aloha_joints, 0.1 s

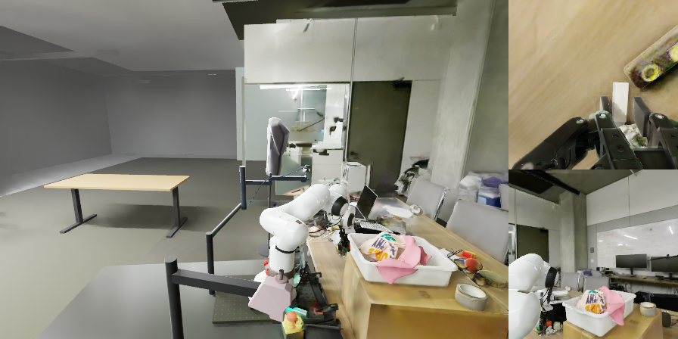R joints 36 67 16 -71 -19 128 103, 475 514 19, -6 -9 -99, 71 70 -11, 23. Camera -115 -976 913, -1 98 -20, 100 1 0
[0.625, 1.166, 0.280, -1.231, -0.329, 2.238, 1.800, 0.26]

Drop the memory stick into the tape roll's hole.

[0.627, 1.179, 0.276, -1.219, -0.329, 2.241, 1.811, 0.27]
